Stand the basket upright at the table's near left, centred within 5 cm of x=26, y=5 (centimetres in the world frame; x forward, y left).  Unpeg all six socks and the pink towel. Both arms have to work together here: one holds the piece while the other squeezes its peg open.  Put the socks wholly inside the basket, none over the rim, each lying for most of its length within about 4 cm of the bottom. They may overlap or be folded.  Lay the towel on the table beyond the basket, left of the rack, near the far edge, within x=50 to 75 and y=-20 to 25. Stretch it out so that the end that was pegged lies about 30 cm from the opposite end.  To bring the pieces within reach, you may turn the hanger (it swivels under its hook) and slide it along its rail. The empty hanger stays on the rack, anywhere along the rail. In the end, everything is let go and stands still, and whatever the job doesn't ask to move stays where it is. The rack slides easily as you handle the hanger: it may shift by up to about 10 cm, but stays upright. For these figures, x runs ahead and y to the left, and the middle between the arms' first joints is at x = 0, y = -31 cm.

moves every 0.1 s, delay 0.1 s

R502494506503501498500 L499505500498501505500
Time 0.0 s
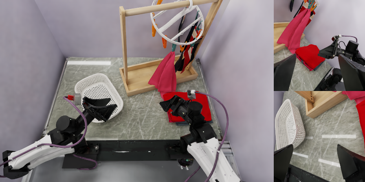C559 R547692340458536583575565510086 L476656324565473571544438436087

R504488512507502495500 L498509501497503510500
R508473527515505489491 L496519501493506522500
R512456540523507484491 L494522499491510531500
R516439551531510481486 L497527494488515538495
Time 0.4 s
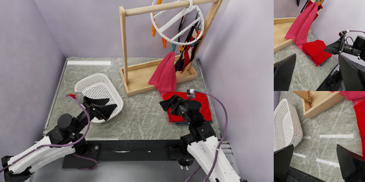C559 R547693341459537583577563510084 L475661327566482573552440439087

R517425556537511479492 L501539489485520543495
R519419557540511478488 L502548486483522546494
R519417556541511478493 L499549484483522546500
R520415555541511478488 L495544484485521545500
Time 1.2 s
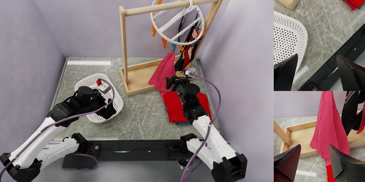C559 R555670373482503598597515517055 L471684328560564547574478436078

R515430522529508488500 L480533496490515544500
R511440509523506493500 L479530498490514544500
R509449502518504497500 L478528499491513544500
R506461500514503499500 L478523500491513542495
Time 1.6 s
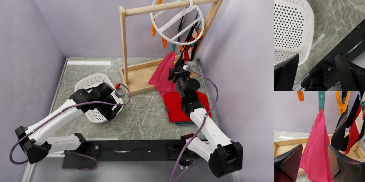C559 R557660382486487598599500514050 L469697327531591527568499427075

R506468499510503500500 L479521501492512540495
R505471499509503500500 L481513501494510531500
R505474499508503500500 L484505501497508523500
R504476499507502501500 L488496501500505513500
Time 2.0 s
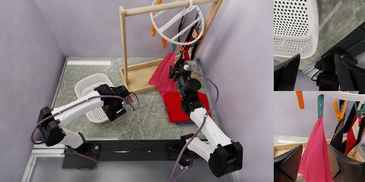C559 R558656382487482598599498513050 L465707327497599515557514419070

R503484499505502501500 L492491501501503507500
R502492499 L495490501501502503500
R502499499 L497491500
R500501500 L497492500
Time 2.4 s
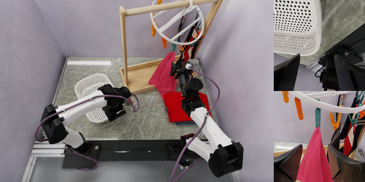C559 R559651382489477597599498511050 L464707328491598514554517418070

L498492500
L498493500
L498495500
L499498499
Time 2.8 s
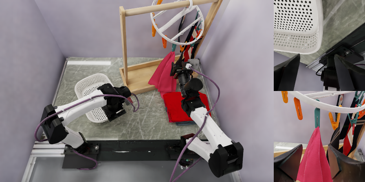C559 R559651382489477597599498511050 L463706328490598515553518417070

hold
hold
hold
hold
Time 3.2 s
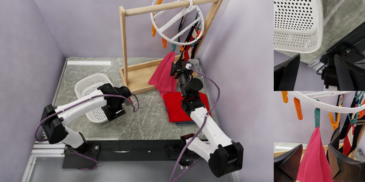C559 R559651382489477597599498511050 L463705327489598515552518417070

hold
R499501507
R499500515
R497499532499500500495 L503506502501500500492
R496497546500500501495 L506512504501500500492
R495494550501499502495 L511526507501500500481
R494491547502499502500 L514539510500500500486
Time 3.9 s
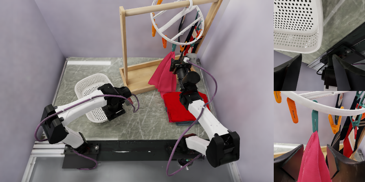C559 R559652390491480597600498509046 L463705328489598515552519417063

R494487537504498502500 L510547509499500500490
R493483530505497502500 L506546509
R494485526504497502500 L502540508
R495487524503497502500 L501536508
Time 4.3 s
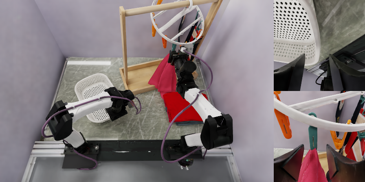C559 R558650405492480598600498507045 L466717330488598514551519416050

R495491519502497502500 L500530507
R495495513501498502500 L499524506
R496498507501498502460 L498517505500499499460
R496499503501498502460 L497512503500499500460
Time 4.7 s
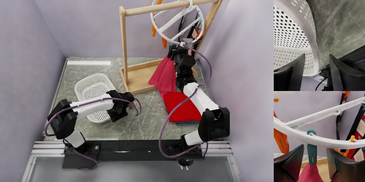C559 R558648411492478597600498507039 L467724331489598516550519416045

R496499502501498502468 L496509501500499500461
R497499502501498502486 L495509499499499501488
R497499502501498502486 L495509498498499500490
R498499502501498502486 L495509498498498501490
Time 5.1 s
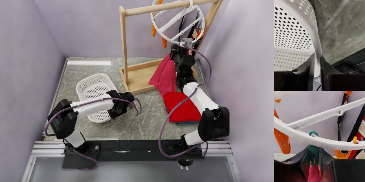C559 R557648411491478597600498508015 L467724332490598517550520416011

R497499501 L495509498498498501490
R498499500 L495508498
L495508498
L496508498
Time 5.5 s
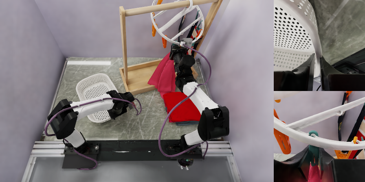C559 R557648411491478597600499509015 L467724332490598517550520416011

L496508498
L495508498
L495508498
L495508498
L495508498
L495508498
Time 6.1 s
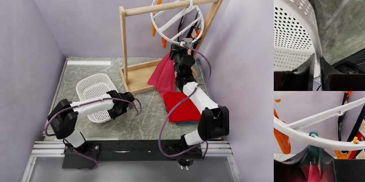C559 R556648411491478597600500510015 L467724332490598517550520416011

L495508498
L495508498
L495508498
L496508498
R500499498500498500490 L496504498
R498499496500495499490 L497499499
R495500491500489499490 L496490501498495500490
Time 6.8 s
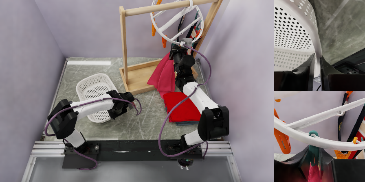C559 R556648411490478597599499510015 L467724332490598517550520416011

R491500485500484498490 L496481504498492500490
R487500480500480498490 L490480511499479500490
R482500476500477498490 L484481517499468500490
R478501476500475498490 L476488521500458501490
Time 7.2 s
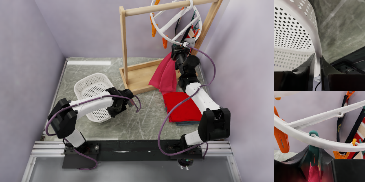C559 R557647410479477595598498521015 L466722334490598515558518420011

R476503477499473498490 L471492522500453502490
R475505478498472498490 L476497517500459502490
R474504478498471498490 L482500513501466502490
R473504478498472498490 L491504507501478501490
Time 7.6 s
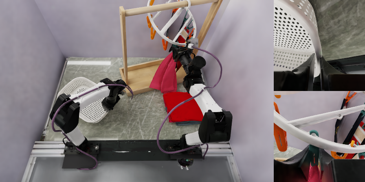C559 R556646406463475589592498538015 L458722341484598508585518450011

R471504479499472498490 L496507504501486501490
R474504482499476498490 L499506502501492501490
R478504486499481499490 L499507501501494501490
R485504491498488499490 L497505499500496501490
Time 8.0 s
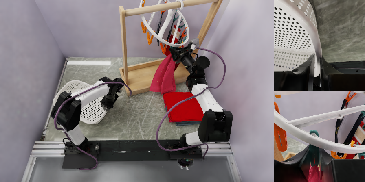C559 R551645402445475579582497557015 L457724343483598507590518460011

R489503494498492499490 L497503498500496501490
R492503496498495500490 L497503498500496501490
R494502498498497500490 L497503497500496501490
R496502499 L497503497499496501490
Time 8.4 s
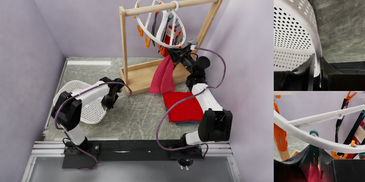C559 R549646400438476575578496563015 L457724343483598507590518460011

R497502500 L497503497499496501490
R497502500 L497502497499496501490
R497502500 L497502497499497501490
R498501500 L497502497
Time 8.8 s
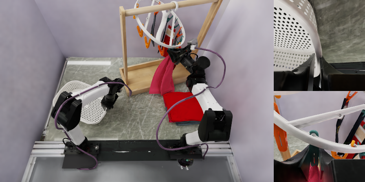C559 R548646400438476574577497564015 L457724343483598507591519462011

R498501500 L498502498
R498501500 L498502498
L498502498
L498502498
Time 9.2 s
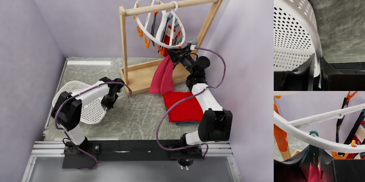C559 R548646400437476574577497564015 L457724343482598507591519463011

L498502498
L498502498
L498502498
L498502498
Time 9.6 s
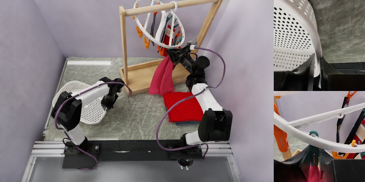C559 R548646400437477574577497564015 L457725343482598507591519463011

L498502498
R501500500500500500532 L498502498499499500535
R501500500500500500532 L498502498499499500535
R501500500500500500529 L499502498499499500531
R502498501 L502498501
R502497501 L504497502
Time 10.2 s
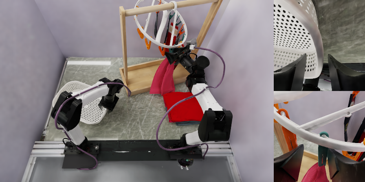C559 R547647400437478574576498565046 L456726342481598505592519465044

R502497501 L503497502
R502497501 L503497502
R501496500 L503497502
R502496500 L503497502
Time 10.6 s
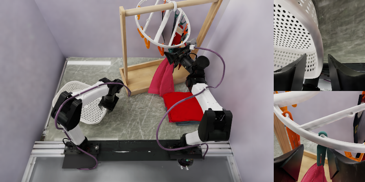C559 R547647400437478574576499565046 L456726342481598505592519465044

R502496500 L504490502
R502497500 L505484501
R505498497 L507469499501501499500
R508499493 L507458496
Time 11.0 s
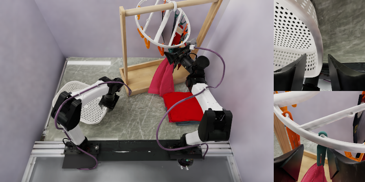C559 R547647400437478574576499565046 L457723344482598507592519465045

R514502483 L513451498505504495506
R521506474 L518448501510506491506
R522509465500505500500 L524450506518510484513
R518513461498508500500 L530450514525514479509
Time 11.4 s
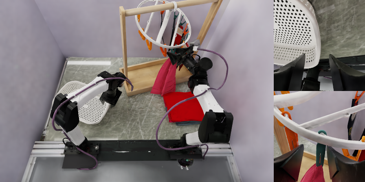C559 R551646398437476574577497564046 L461713346486598512591518463050

R509516462494517501500 L536451521530517474515
R506519466492527502500 L542452529533518471510
R504524472488537503500 L546457532534519470516
R506530477485545503500 L549461533534520471510
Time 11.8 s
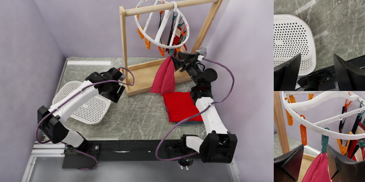C559 R554640384446469578583494555046 L469697350510592537590508456066

R515539491483543501500 L555463536535520470514
R523549502481539499500 L561460538536521467508
R528553511481531495500 L566459540537521465506
R525550511484522494500 L570457540538521463500
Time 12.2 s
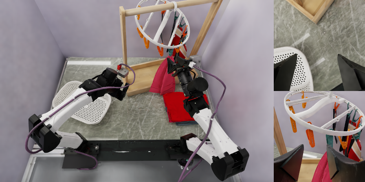C559 R548635374471466590595502531046 L480690358538573556583500444083

R516543507487513493500 L573455542539520461500
R509539505489507494500 L575452542540520459500
R504538504489504494500 L577452542540520458500
R501537504489502494500 L577452539540520457500
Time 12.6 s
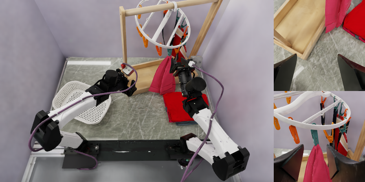C559 R554638376488471595599503514046 L500686370568537564570493429083

R500532503491501494500 L573449534540519457500
R499520501494500496500 L570446530540519456500
R499509500498500498500 L557447520535517460500
L545444511531515465500
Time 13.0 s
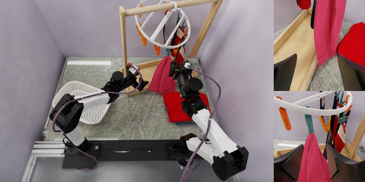C559 R555647377488480597599500512046 L516686381580507560561493421083

R499496499 L528439499526511472500
R500495499 L511437489521508479500
R500495499 L503443486516506485500
R500496499 L502457488512504489500
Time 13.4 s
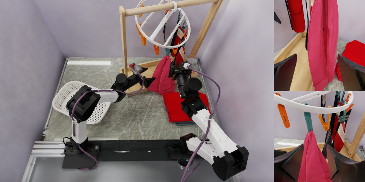C559 R555648377488482598599499512046 L527682387583479551551496414083

R500496500 L501468489508504492500
R500497500 L501471490507503493500
R500497500 L501474491506503494500
R500497500 L501479493505502495500
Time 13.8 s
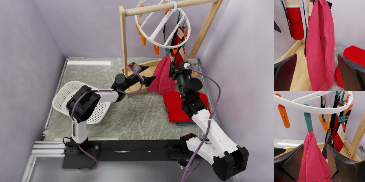C559 R555648377488481597599499512046 L528677386583472548549497413083

R500498500 L500483495504501497500
L499489497
L498495499
hold
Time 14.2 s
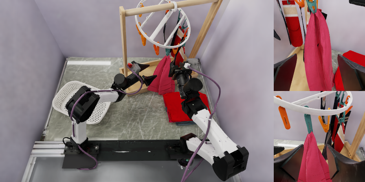C559 R555647377488480597599499512046 L528672384583467545548499412083

L500505502
L500506502
L500506502
L500506502
L500506502
L500506502
L500506502
L500506502
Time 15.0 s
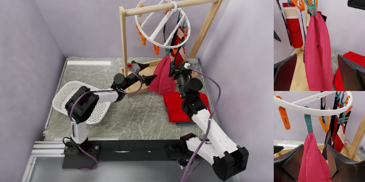C559 R555647377488480597599499512046 L528671384583466545548500412083

L500505502
L500504502
L500504502
L500503501
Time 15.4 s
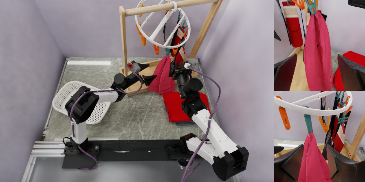C559 R555647377488480597599499512046 L528671384583467545548499412083

L500503501
L500502501
R495501507500504500500 L500502501
R490502513501509500500 L500502501
R480504528502519500500 L500502501
R476501539505529499500 L500502501
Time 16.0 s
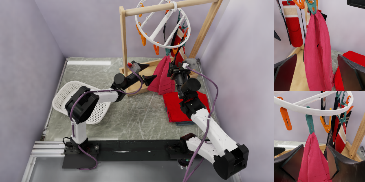C559 R553647377490479597599500511046 L528672384583467545548499412083

R484494545506531499500 L504508505500503498500
R497480542509530501500 L509515509501507497500
R516465532511523504500 L520527517502515493500
R523452527512516506500 L527534521503523489500
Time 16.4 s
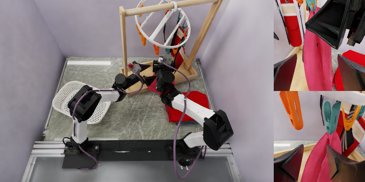C559 R540657393510483598599492489046 L530675385584467543545499411083

R521462520510520498500 L531525521504523488500
R517473516507528491500 L533515514504521489500
R511478510506535485500 L535494502504515492500
R509479503506538483500 L536478498504510493500
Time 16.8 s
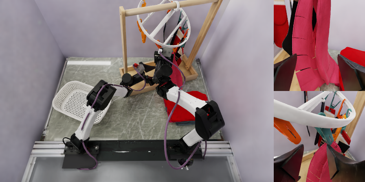C559 R546651400527477593595492471046 L539690395588462530531496405083

R511478495505533486500 L530479495502506495500
R514479491504527489500 L527491494499505498500
R515480488503518494500 L517505496496503501460
R512480490503511497500 L509511501495502502460
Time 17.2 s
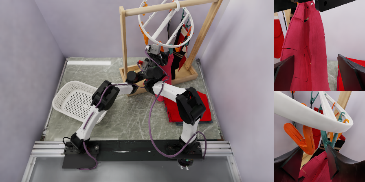C559 R545650403550467580578478442046 L549681395586453520523502403078

R507485493502505498500 L504510502495501502460
R502490498500502498500 L503506501496501501460
R499493501 L502504501497501500460
R498493502 L502503500497501500475
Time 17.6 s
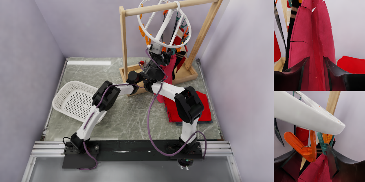C559 R548647400555465575574480436046 L550683395587455520523501403019

R498494502 L502503500498501500488
R498495502 L502503500498501500488
R498497502 L501503500498501500488
R498499502 L501503500
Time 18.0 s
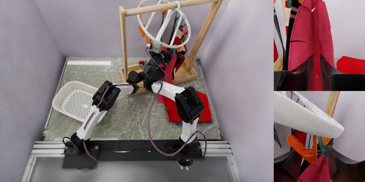C559 R548646401556465575574479436046 L550683395587455520522499403012

R498499501 L501502500
R498499501
hold
hold
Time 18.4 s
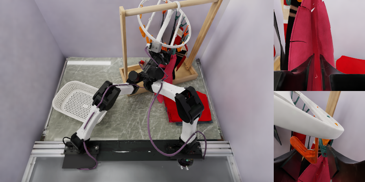C559 R548646401555465576574478436046 L550684395587455520522498402012

hold
hold
R502499501
R506500502
R514501503
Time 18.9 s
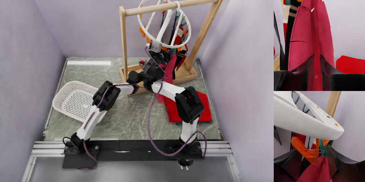C559 R548646401555465576574477436046 L550684395587456521522498402012

R522502505
R527502505
R531502503
R526502501
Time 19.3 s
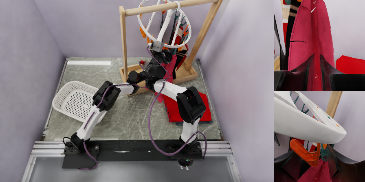C559 R551646403553464577574476437046 L551684395587456520522498402012

R522502499 L498499500
R517502498501501502460 L497498501
R515502497501502502460 L498498501
R513502496501502503466 L498499501
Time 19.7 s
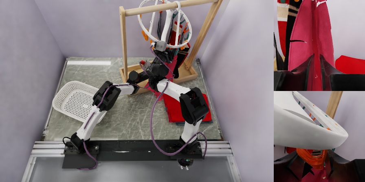C559 R554646404552464577575476438035 L551684395588456520521498402012

R511503496500502502482
R511503496500502502482
R511503496500502502482
R510502496
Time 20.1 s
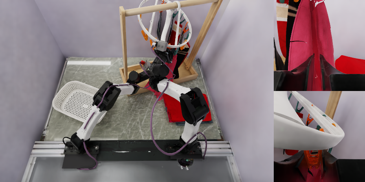C559 R554646404553464577575477438019 L551684395588456520521498402012

R509502497
R508502497
R507502497500503502490
R506502497500503502490
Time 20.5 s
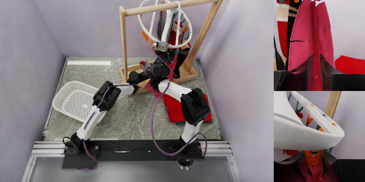C559 R555646404552463577575477438019 L551684394587456520521498402012

R505501498
R505501498
R504501498
R504501498
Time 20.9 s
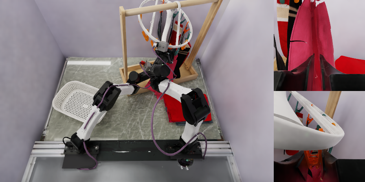C559 R556646404552463577575477438019 L551684394587455519521498402012

R504501498
R503501498
R503501499
R503502499
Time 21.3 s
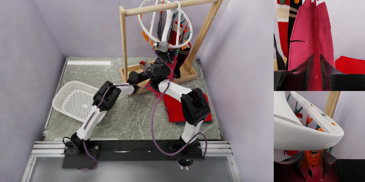C559 R556646404553463577575478438019 L551684394587455519521499402012

R503502499
R503502499
R502502499
R502502499
R502502500
R502502500
